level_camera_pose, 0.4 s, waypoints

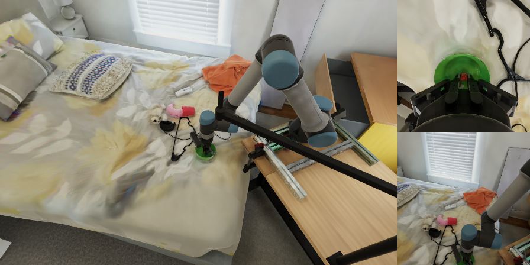R 39 1049 722, 0 100 -1, -44 0 90, 14. Camera 1056, 0 77 63, 100 0 0
R510762430500600499456500590014

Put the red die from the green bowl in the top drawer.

R511742431500600500456500590000
